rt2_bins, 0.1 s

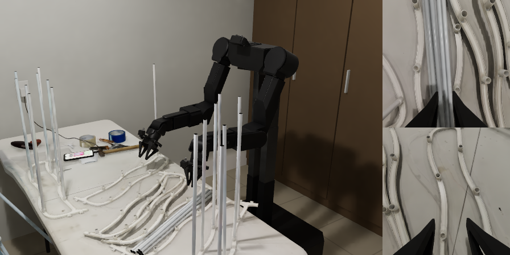R 558 -142 110, 64 19 -74, 29 -96 1, 42. L 527 228 111, 35 9 -93, 35 -93 4, 19. Camera 1376 1486 921, -53 -78 -34, -83 56 0

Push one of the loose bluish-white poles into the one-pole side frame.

0 132 131 122 127 131 131 150 130 130 121 127 134 130 205
